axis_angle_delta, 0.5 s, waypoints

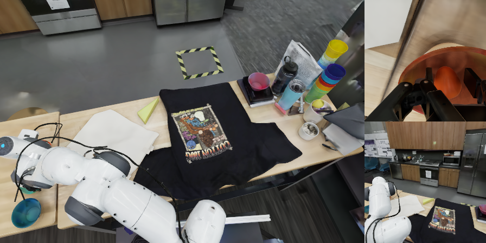R 487 689 34, 30 16 -94, -49 87 0, 48. Camera 3 42 1092, 48 -6 -88, -12 -99 0

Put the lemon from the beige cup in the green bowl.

position: -0.6 -1.5 7.3; rotation: -0.28 -0.84 0.46 0.3; gripper: 4.7
